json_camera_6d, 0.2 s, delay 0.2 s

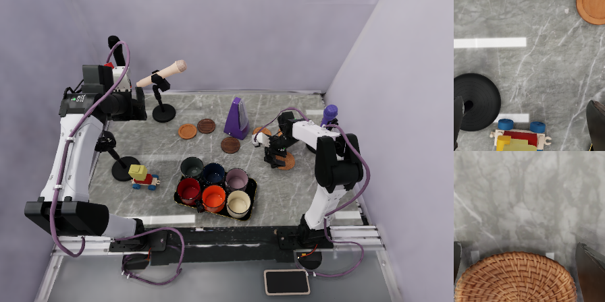R 200 29 961, -44 45 77, 2 -86 51, 84. L -322 -125 721, -3 -22 97, 100 -1 3, 88. Camera 858, 2 -51 -86
{"right": {"position": [0.200, 0.029, 0.961], "rotation": [-0.895, -0.242, -0.374, 0.019, -0.860, 0.510], "gripper": 0.084}, "left": {"position": [-0.322, -0.125, 0.721], "rotation": [0.000, -0.975, -0.224, 1.000, -0.006, 0.026], "gripper": 0.088}}

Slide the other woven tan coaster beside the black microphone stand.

{"right": {"position": [0.209, 0.035, 0.966], "rotation": [-0.897, -0.247, -0.366, 0.019, -0.850, 0.526], "gripper": 0.084}, "left": {"position": [-0.322, -0.125, 0.721], "rotation": [0.000, -0.975, -0.222, 1.000, -0.005, 0.026], "gripper": 0.089}}
